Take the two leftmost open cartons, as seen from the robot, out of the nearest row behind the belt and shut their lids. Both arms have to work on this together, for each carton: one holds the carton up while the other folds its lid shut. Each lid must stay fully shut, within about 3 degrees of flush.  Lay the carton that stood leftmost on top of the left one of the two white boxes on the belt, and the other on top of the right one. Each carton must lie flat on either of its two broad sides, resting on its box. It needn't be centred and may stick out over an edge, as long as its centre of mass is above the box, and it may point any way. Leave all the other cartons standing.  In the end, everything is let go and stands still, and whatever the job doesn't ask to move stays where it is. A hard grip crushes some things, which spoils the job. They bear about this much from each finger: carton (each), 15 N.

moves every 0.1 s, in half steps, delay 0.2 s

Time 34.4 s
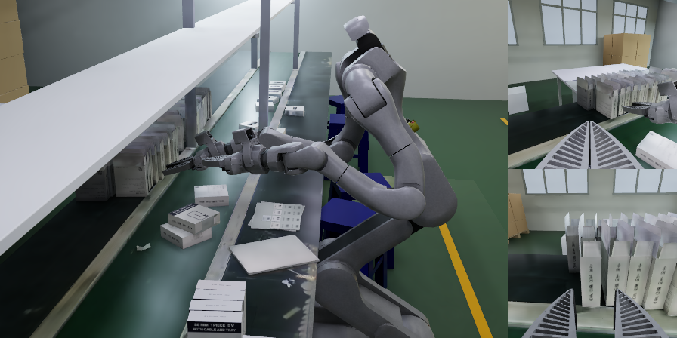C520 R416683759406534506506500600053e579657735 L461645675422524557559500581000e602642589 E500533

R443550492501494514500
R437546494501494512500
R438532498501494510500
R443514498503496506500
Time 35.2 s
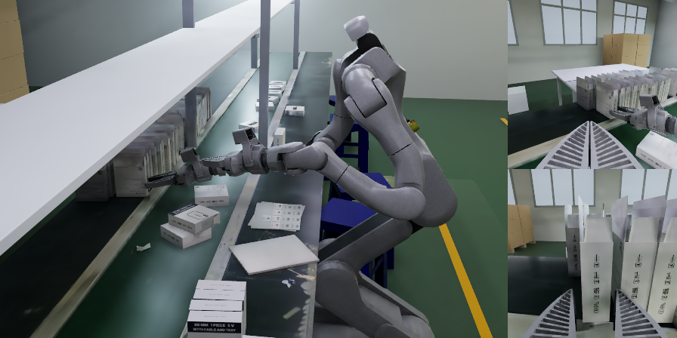C520 R398695758403525502502500600053e562654736 L461645675422524557559500581000e602642589 E500533

R481494496
R492498497500500500495
R496498498500500500495
R498500498500500500495
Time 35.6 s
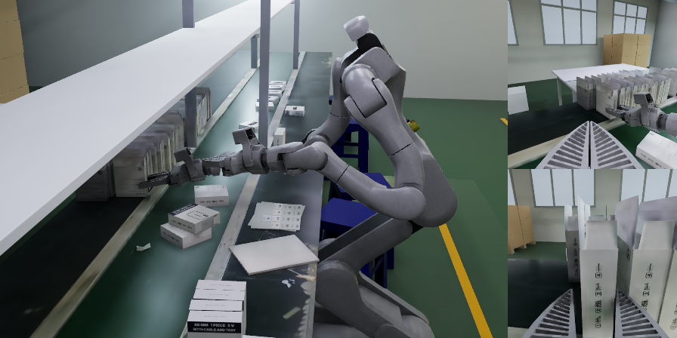C520 R393694757403524502502500600051e557652736 L461645675422524557559500581000e602642589 E500533

R500500500500500500495
R500500500500500500495
R500500500502500500495
R500502500500500500495
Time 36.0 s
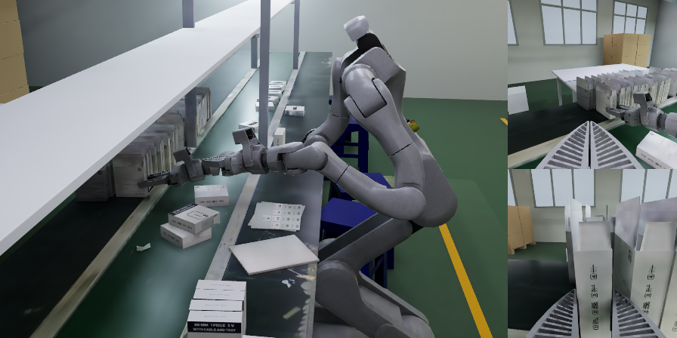C520 R393694756403524502502500600044e556652736 L461645675422524557559500581000e602642589 E500533

R500502500500500500495
R504490498500500500508 L496502502
R506478497 L493504507
R533474491 L484508516500504500500
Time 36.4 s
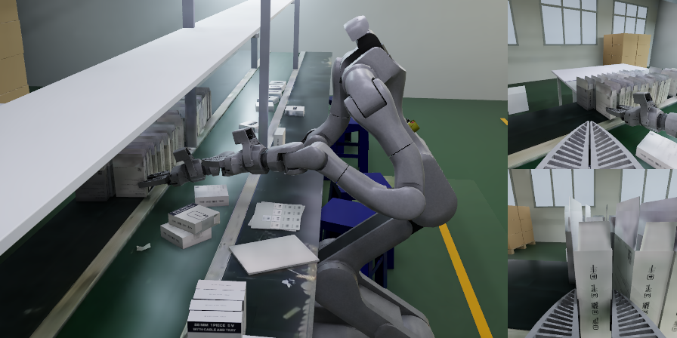C520 R392693756403524502502500600043e557652735 L461645675422524557559500581000e601642589 E500533

R559470486 L476512525
R582476474506498497500 L468516537500508500500
R593480462512496499500 L460520540498510500500
R599486448522490500500 L456520545498510502500
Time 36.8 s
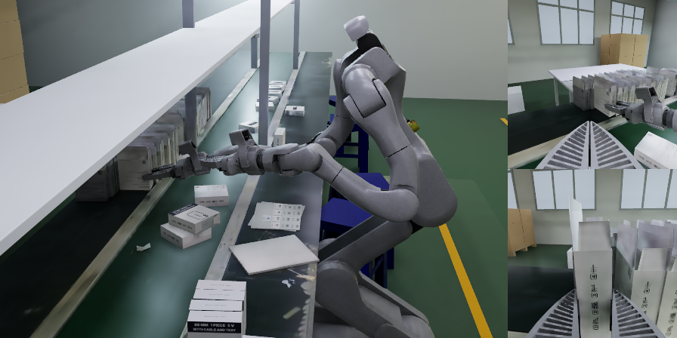C520 R399685754403523501501499600043e566654735 L458647679423524559561499579000e596644589 E500533

R602490439528486501500 L456520545500510502500
R602488437530486501500 L456516543500510502500
R602488437532486501500 L456516541500510502500
R600488440530486501500 L461512536498508502500
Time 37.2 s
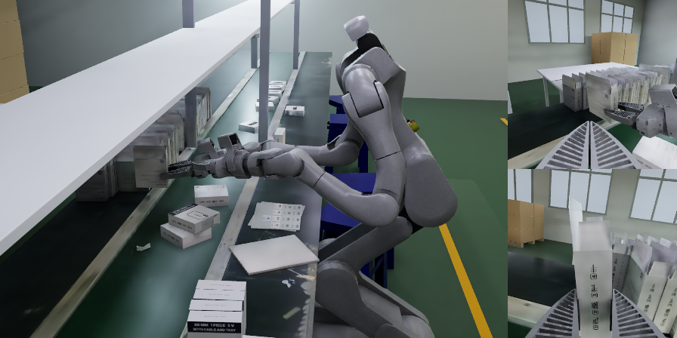C520 R418679742402521498494483598043e587657735 L451652689428525565567499575000e584647590 E500533

R598488440530488499500 L465510532498506502500
R583492449526490499500 L472506525500506502500
R570494459520490500500 L476506519
R548500473514494499500 L483504514
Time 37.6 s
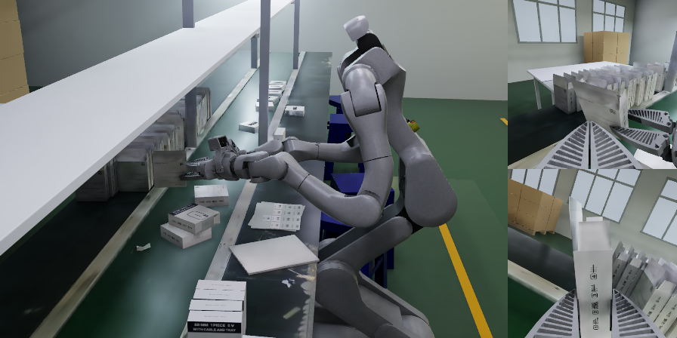C520 R437674729402520493486462591043e606655739 L445656696431525568571500571000e574649592 E500533

R530502483508496499500 L489500509500502500500
R516504494 L492498503
R506504499 L496498502
R502502500
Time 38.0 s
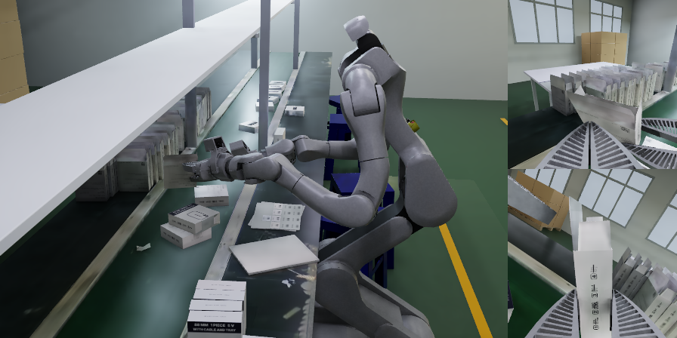C520 R445673724403521491482455587043e614652742 L442657699432524569572500570000e570649593 E500533

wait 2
L497496512
L494490525
L484478540
L477468553
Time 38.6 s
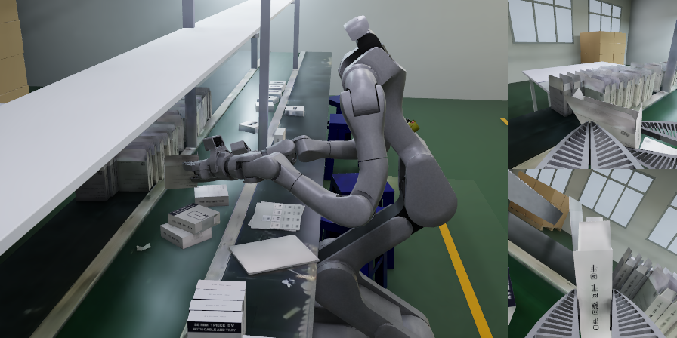C520 R446673724403521490482454587043e614652742 L442656701433524570572500569000e568650595 E500533

L477476553
L481488548
L485508534
L488518519
